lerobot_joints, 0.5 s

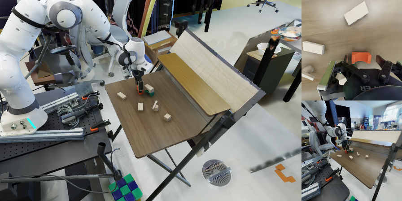R joints 11 42 0 -107 -2 150 18, 612 127 29, -1 -1 -100, 8 100 -1, 89. Camera 316 -894 891, 26 69 -68, 94 -35 0
{"j1.pos": 11.3, "j2.pos": 42.4, "j3.pos": 0.2, "j4.pos": -107.0, "j5.pos": -2.3, "j6.pos": 149.6, "j7.pos": 18.0, "grip.pos": 100}

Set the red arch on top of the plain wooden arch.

{"j1.pos": 11.3, "j2.pos": 44.2, "j3.pos": 0.1, "j4.pos": -106.6, "j5.pos": -2.3, "j6.pos": 151.1, "j7.pos": 18.0, "grip.pos": 100}
